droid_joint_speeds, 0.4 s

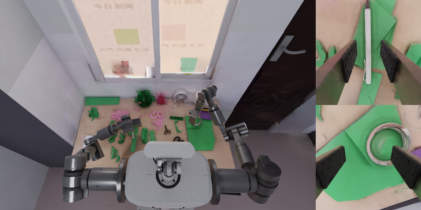R joints 153 -84 -120 -72 37 125 -27, 499 -220 84, -1 0 -100, 86 -50 -1, 64. L joints -117 -78 154 -120 -17 116 -82, 447 261 50, 24 5 -97, 19 -98 0, 32. Camera -137 15 1276, 55 3 -84, 2 -100 -3

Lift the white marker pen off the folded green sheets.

[0.00, 0.00, 0.00, 0.00, 0.00, 0.00, 0.00, 0.32, 0.00, 0.00, 0.05, -0.02, 0.01, 0.02, -0.05, 0.66]
